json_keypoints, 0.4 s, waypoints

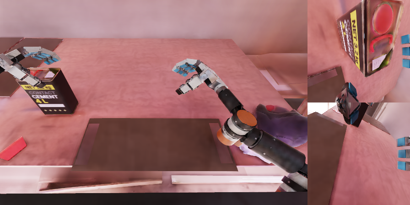R 633 -127 209, -5 67 -74, -94 21 25, 123, tips -101 -40 148, -151 -184 137, -124 -204 134, -95 -221 132. L 642 474 247, 0 -43 -90, 96 25 -11, 140, tips -104 37 147, -154 200 130, -124 218 129, -93 232 128. Base. Head 0 47. Camera 128 1 642, 68 -1 -73, -1 -100 1
{"right": {"points": [638.9, -207.9, 297.8, 700.5, -142.6, 190.7, 565.2, -112.4, 227.2], "thumb": [-101.2, -39.6, 148.0], "index": [-150.8, -183.5, 137.2], "middle": [-123.9, -203.9, 133.7], "ring": [-95.0, -221.4, 131.6]}, "left": {"points": [641.1, 524.8, 355.0, 718.7, 493.6, 237.5, 564.7, 453.6, 255.5], "thumb": [-104.0, 36.5, 146.9], "index": [-153.7, 199.8, 130.3], "middle": [-124.4, 217.6, 128.6], "ring": [-92.9, 231.5, 128.3]}, "base": [0.0, 0.0, 0.000], "head": [-0.001, 0.820]}

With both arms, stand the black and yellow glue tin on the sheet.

{"right": {"points": [641.3, -209.6, 302.9, 707.0, -140.3, 199.9, 568.2, -111.0, 234.5], "thumb": [-101.0, -40.2, 147.9], "index": [-150.5, -183.1, 137.4], "middle": [-123.5, -203.3, 133.9], "ring": [-95.2, -221.7, 131.5]}, "left": {"points": [631.1, 554.6, 353.5, 714.9, 517.5, 241.4, 557.6, 479.3, 253.9], "thumb": [-104.0, 36.9, 146.8], "index": [-153.4, 199.3, 130.6], "middle": [-124.6, 217.9, 128.4], "ring": [-93.0, 231.6, 128.2]}, "base": [0.0, 0.0, 0.001], "head": [0.000, 0.817]}
